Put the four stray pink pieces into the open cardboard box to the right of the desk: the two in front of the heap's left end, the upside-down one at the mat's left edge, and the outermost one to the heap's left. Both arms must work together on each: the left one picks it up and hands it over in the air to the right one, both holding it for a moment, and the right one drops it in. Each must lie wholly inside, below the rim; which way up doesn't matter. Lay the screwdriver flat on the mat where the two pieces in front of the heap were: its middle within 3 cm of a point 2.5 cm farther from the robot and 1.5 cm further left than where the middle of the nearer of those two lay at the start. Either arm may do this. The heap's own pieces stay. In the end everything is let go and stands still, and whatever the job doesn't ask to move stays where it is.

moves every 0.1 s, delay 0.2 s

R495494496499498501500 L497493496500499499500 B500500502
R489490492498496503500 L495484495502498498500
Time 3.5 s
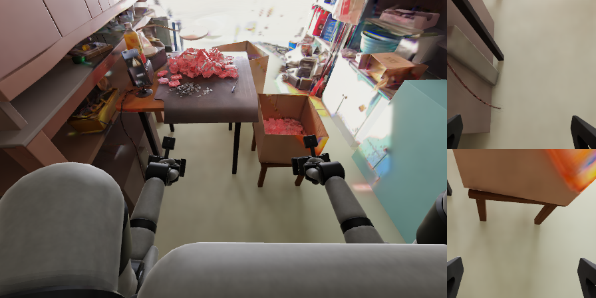C546 R586657384513567573598480501089e574602267 L446659384489568572598518498089e455603268

R479477485497493507460 L487470486503496497500
R470472476495490509460 L479460479503493497500
R465466472495488510462 L475453475504492496500
R464465470495488510483 L477453474504492495500
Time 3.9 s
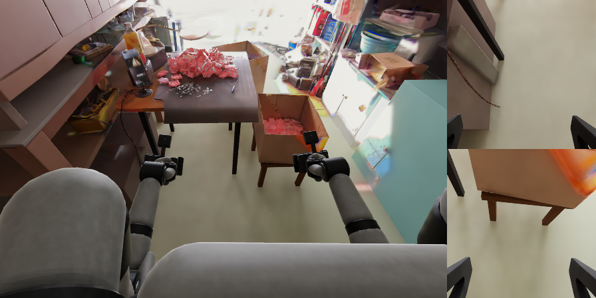C546 R581649381505569573599486507065e576602264 L444651380489568573599515502089e454605263

R465464469494488511500 L477453473504493496500e509507480
R466463470494488511500 L478453473504493496500e511506485
R465462471495488510500 L480453474504492494500
R463462471495488511500 L480453474504492494500
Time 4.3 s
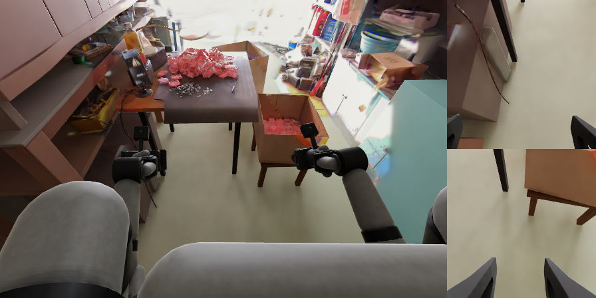C546 R567633371484572567597501523037e581602258 L433632370484565574599509513089e454607255

R470470476495490509500 L487464483504495496500
R479478483497492506500 L493478491503498498500
R484484487497494505500 L498489494501499497500
R487485489498495504500 L495488495
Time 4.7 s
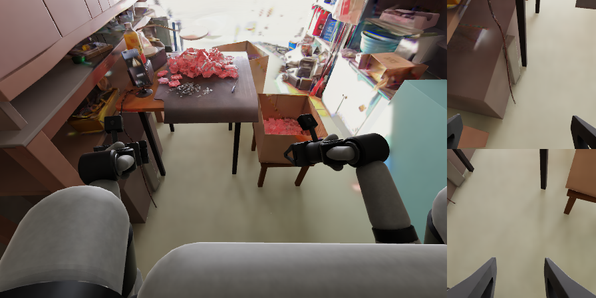C546 R553619361464572559592515536037e583602257 L426617361481563575597503522089e457608252

R489488491498496504500e509495503 L497488497
R491492493499497503500e511494502 L499491499
R497494496 L499492500502499500500
R497496497499499501500 L500494501
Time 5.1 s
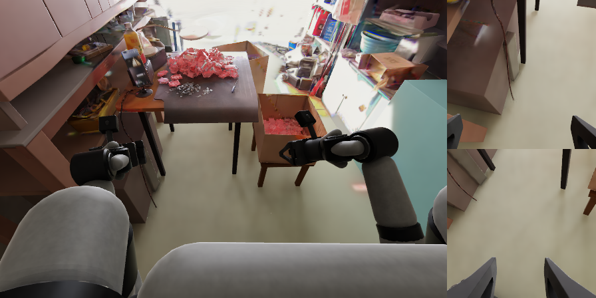C546 R549615357457571556589521541037e584601258 L425615359481564575597502524089e457608252

R494495495499497502500 L500494501e494498499
R493493495499497502500e509494502 L500495501e493498498
R493493494499497502500e510494502 L496495500
R497495497 L496496500
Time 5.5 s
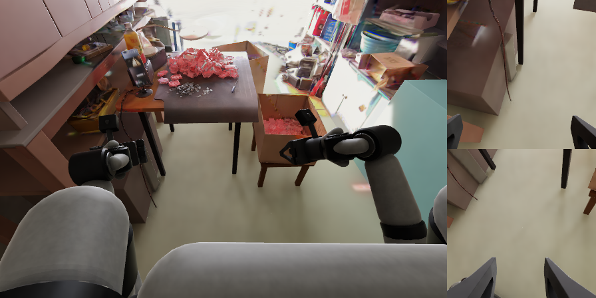C546 R547612356455571554587523543037e586600258 L426614359482563575597500523089e457608252

R498498498 L500497501
R497498498 L500498501
R498499498e511493501
R497499498e511492501
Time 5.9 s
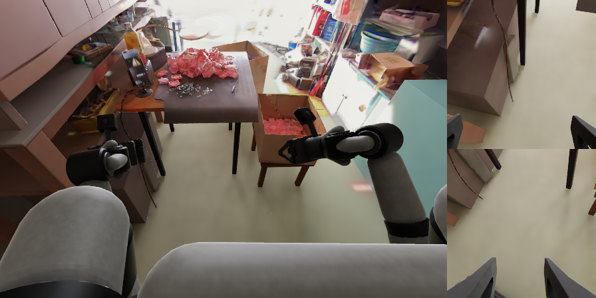C546 R547611356455571554588523543037e587599259 L425614359481563575597501524089e456608252

hold
R500502498
hold
hold
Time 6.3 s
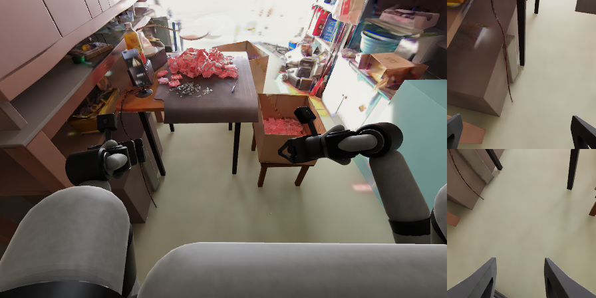C546 R546611355455571554587523543037e589597259 L425613359481563576597501524089e456608252

hold
hold
B505499500
B510499500
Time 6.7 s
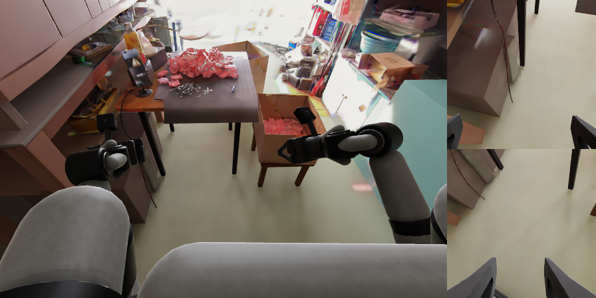C546 R546611355454571554587523543037e590597259 L425613359481563576597501524089e456608252

B515498500
B519497500
B521497500
B521496500
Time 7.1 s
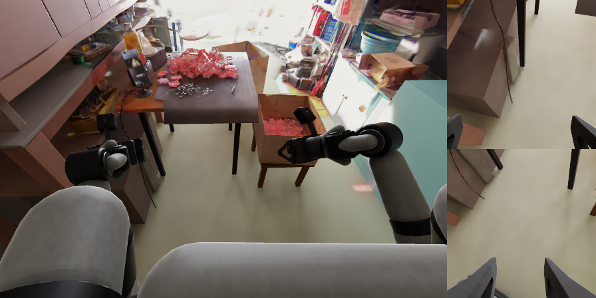C546 R545612356454571553586523545037e590598261 L423614358479563575597501526089e456609251

B521496500
B521496500
B521497500
B521497500
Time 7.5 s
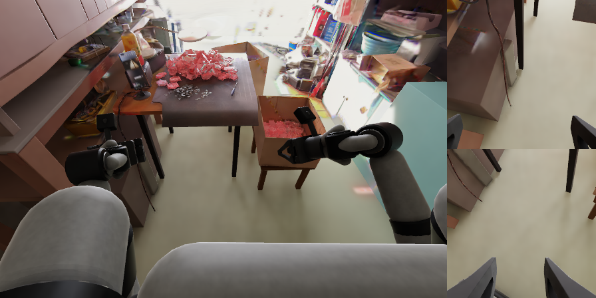C546 R547611358454571553587523544037e591598262 L425614361480562576597501525089e457609254

B521497500
B521496500
B521496501
B521496500
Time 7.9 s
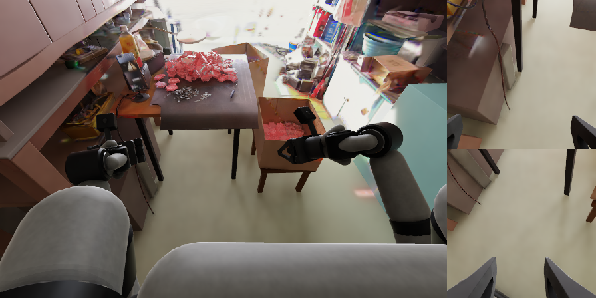C546 R544611356454571553587523544037e589597260 L423614359480562575597501525089e455608252

B521496500
B522497500
B522497500
B522497500
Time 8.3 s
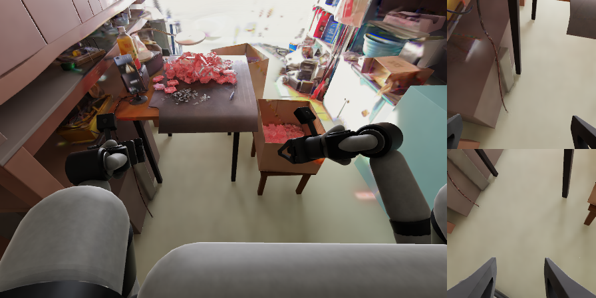C546 R546610359454571553587523544037e591597263 L425613362480562575597501525089e457607255

B521496500
B521496500
B521496500
B521497500
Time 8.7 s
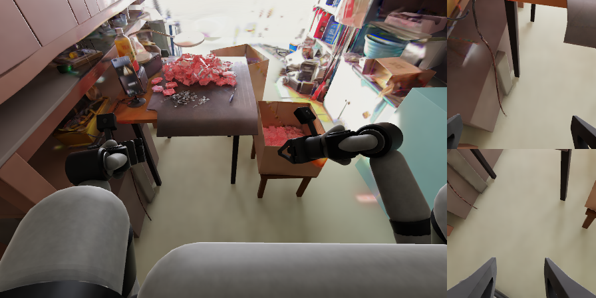C546 R546610356454571553586523544037e591596261 L424612359480562575597501526089e457607251

B521497500
B521497500
B521496500
B521496500
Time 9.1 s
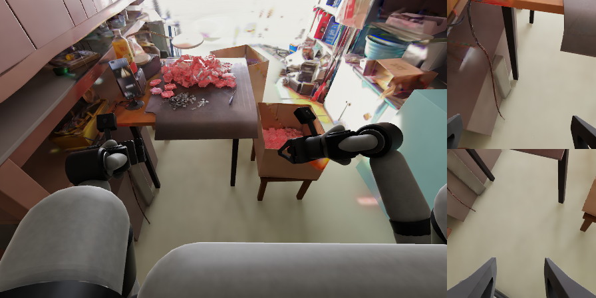C546 R547610354454571553587523544037e592596258 L425613356480562575597501525089e457607249

B521496500
B521496500
B521497500
B521497500
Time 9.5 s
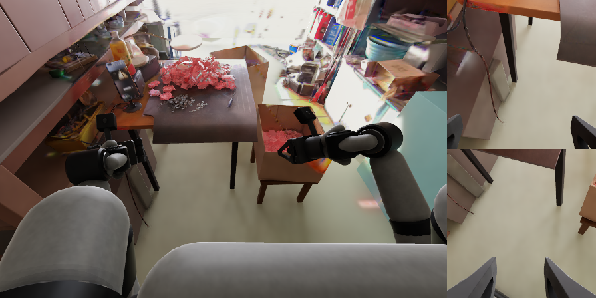C546 R544608357454571553587523544037e589594261 L423610359480562575597501525089e455605252

B521497500
B522496500
B522496500
B522496500
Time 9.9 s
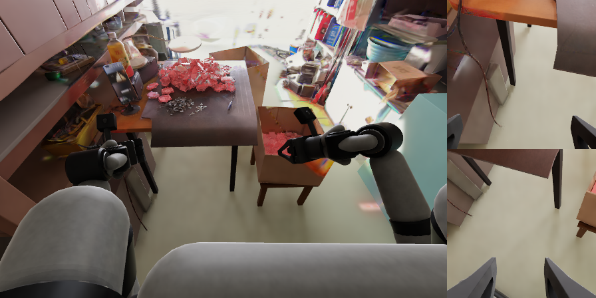C546 R548612356454571553586523544037e593598261 L427614359480562575597501526089e459609252

B521496500
B521496500
B521497500
B521497500
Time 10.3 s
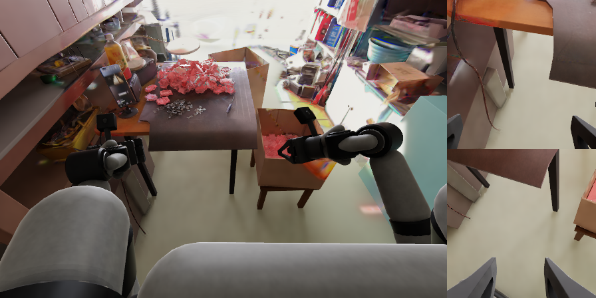C546 R544611358454571553586523544037e589597263 L422613361480562575597501526089e455608254

B521497500
B521496500
B521496500
B521496500
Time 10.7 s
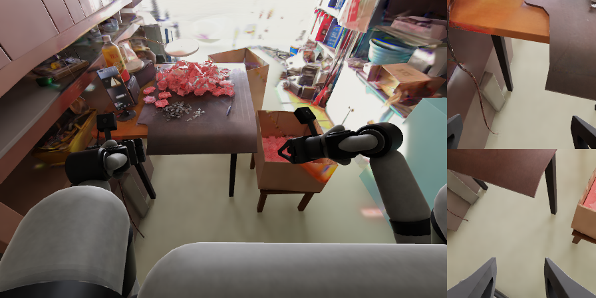C546 R547612359454571553586523545037e592598264 L426614361480562575597501526089e458609254

B521496500
B521497500
B521497500
B521497500
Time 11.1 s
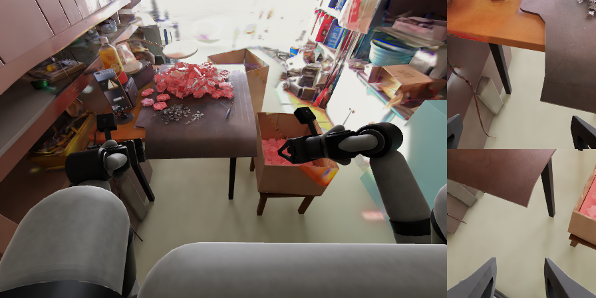C546 R547611355454571553587523544037e592597260 L426614358480562575597501526089e458608251

B521496500
B522496500
B522496500
B522496500
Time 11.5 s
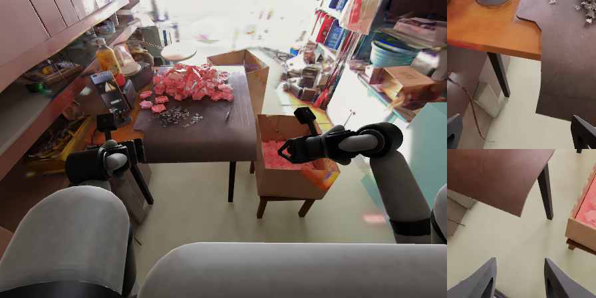C546 R547611356454571553586523544037e592597261 L425613359480562575597501526089e458608252

B521497500
B521497500
B521497500
B521496500
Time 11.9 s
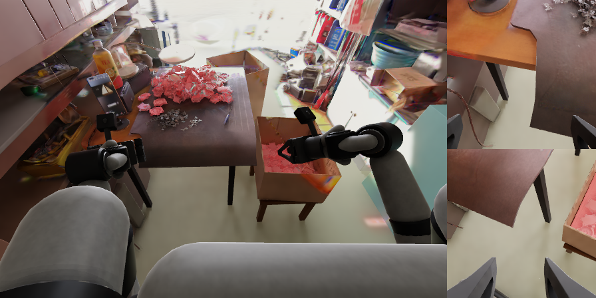C546 R546611357453571553586523545037e592597261 L424613358479562575596501526089e458608251

B521496500
B521496500
B521496500
B521497500
